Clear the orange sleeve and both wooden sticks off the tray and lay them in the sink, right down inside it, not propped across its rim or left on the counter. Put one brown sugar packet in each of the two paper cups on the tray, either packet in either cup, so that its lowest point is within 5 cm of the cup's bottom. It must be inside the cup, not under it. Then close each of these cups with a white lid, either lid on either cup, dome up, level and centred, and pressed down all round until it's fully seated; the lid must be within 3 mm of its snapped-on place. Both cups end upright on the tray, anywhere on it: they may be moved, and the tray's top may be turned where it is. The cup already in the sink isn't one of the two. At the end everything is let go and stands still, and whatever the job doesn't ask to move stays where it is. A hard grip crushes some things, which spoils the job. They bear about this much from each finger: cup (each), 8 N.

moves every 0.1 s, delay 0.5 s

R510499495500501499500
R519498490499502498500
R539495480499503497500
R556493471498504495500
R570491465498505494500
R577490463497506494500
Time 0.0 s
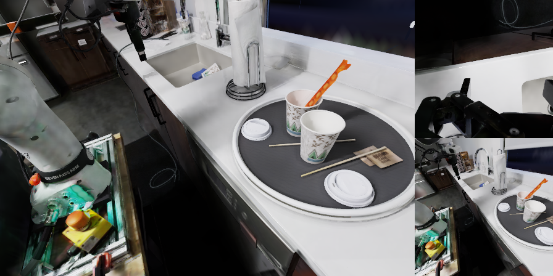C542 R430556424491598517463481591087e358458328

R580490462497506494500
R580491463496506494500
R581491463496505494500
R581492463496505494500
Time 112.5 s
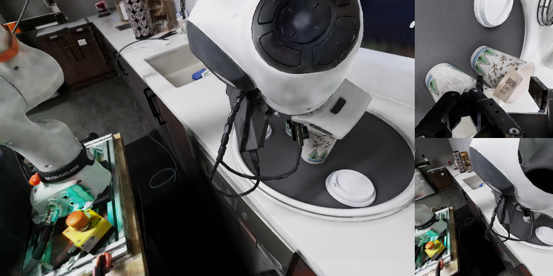C542 R532574345531567567500429571059e419461333

R505493503521521496500
R508494504515516496500
R511495504511513496500
R514495508507508496500
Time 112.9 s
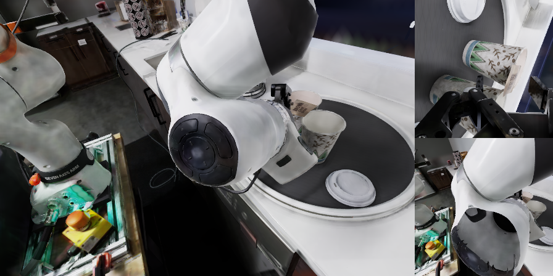C542 R530575345553545572516411544059e419461331

R517495511504505496500
R518494512502504496500
R520494510501503496500
R517495505500503497500
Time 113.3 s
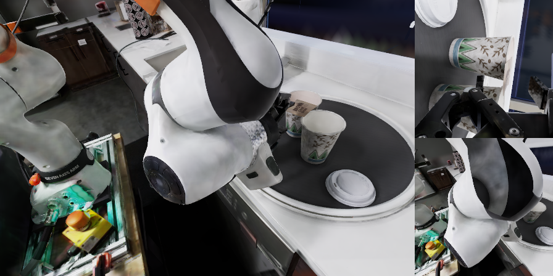C542 R531575347565532569522405523059e419462331

R514497499499503497500
R511499495499503498500
R510499494499503498500
R509499494499503498500
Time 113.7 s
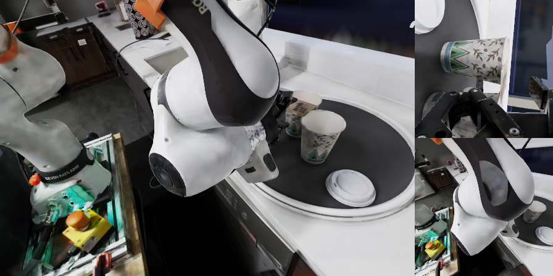C542 R533575351567529568522404518059e420462331

R509498494499503498500
R508499495498503498500
R505500496
R502500499
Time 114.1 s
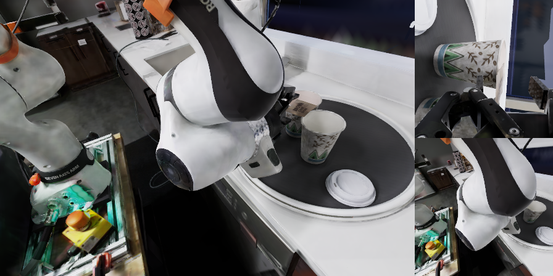C542 R535574353567528569521404518059e421463331

hold
hold
hold
hold
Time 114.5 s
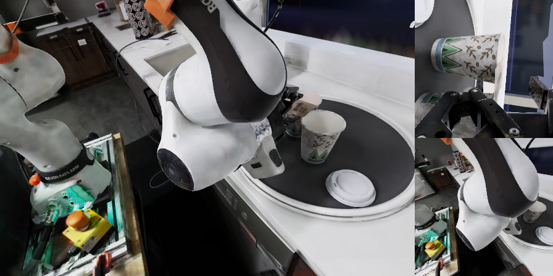C542 R537574351569527567520404518059e421463331

hold
hold
R500500500500500500460
R500500500500500500460
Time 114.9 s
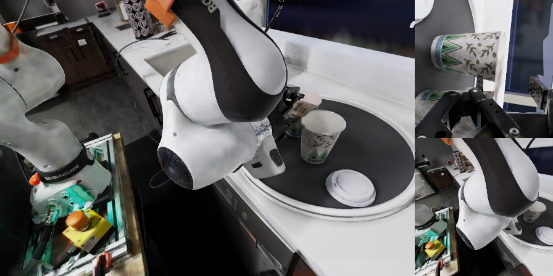C542 R537574351570528566520404519059e422463332

R500500500500500500460
R500500500500500500460
R500500500500500500461
R500500500500500500470
R500500500500500500479
R500500500500500500489
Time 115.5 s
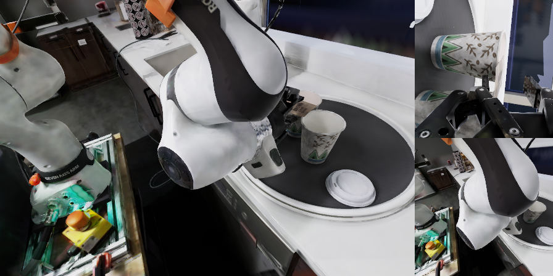C542 R537574351570528566520404519038e422463332

hold
hold
hold
hold
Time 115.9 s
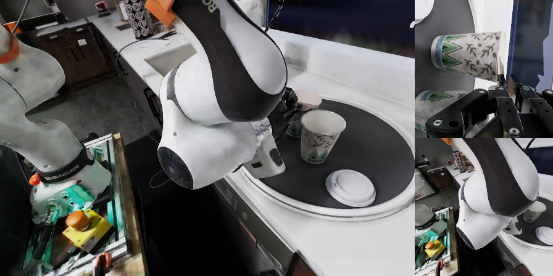C542 R537574351570528566520404519003e422463332

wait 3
R499492500498499502497
R499485500496499504497
R500479503490498510497
R500473506486497515497
R503472512480496520497
R505473515476496523497
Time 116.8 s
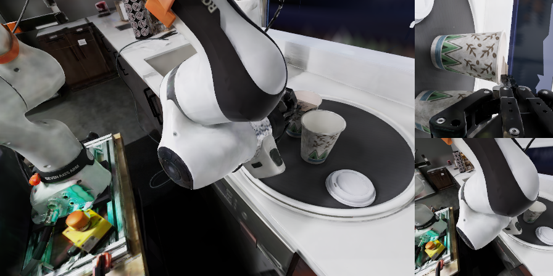C542 R537574351570528566520404519002e421462332

R506478517473496525497
R507483516473496526497
R508488513475497524497
R506494507481499518497
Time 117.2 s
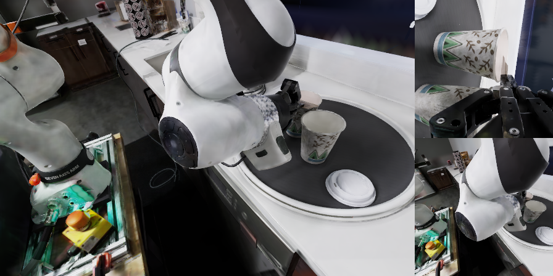C542 R538571351564544563530410532002e417460336

R506498504480500519497
R506500504478499522497
R508500505474499526497
R509500507474498527497
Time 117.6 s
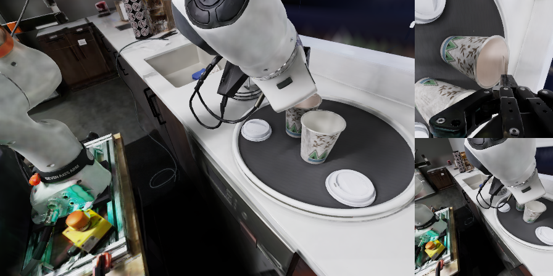C542 R541564358546574549547433558002e412458341

R511500504474499527497
R511503498478500523497
R511505493481501520497
R508507489485502516497
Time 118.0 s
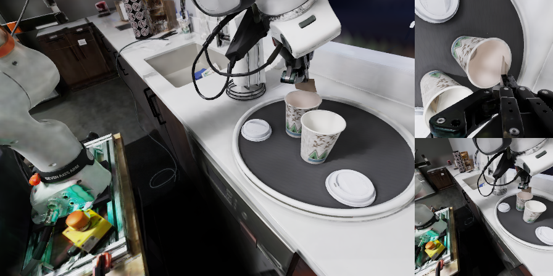C542 R542561362530590531554457572002e414459343

R506507486488502513497
R503507485491503509497
R500506484493503507497
R497505484494503506497
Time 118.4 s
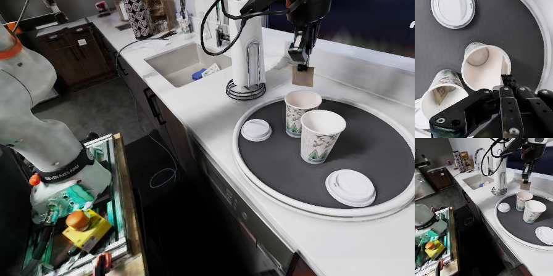C542 R544559368510599511557485581002e422462345

R495504484495502505497
R495504484495502505497
R495504487496502504497
R497504492497502503497
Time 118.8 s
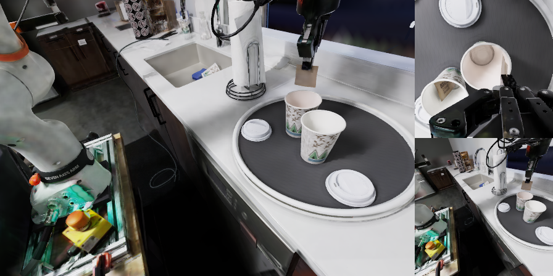C542 R547559369504600505558494581002e428466347

R498503497
hold
hold
hold
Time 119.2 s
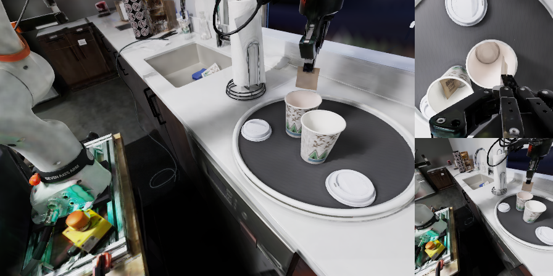C542 R546560365501600501559498581002e429467347

hold
hold
R499509499
R498518499
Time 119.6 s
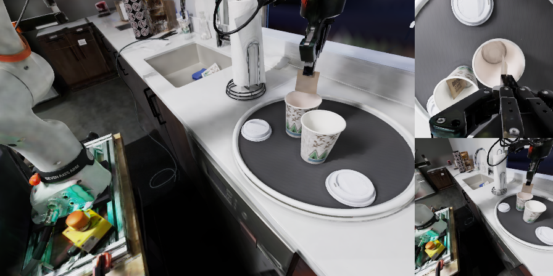C542 R546561364499600500560501580002e430468347

R498532499
R499543500
R500550500
R500552500
R500547500
R500542500501499497497
R500531500501499497497
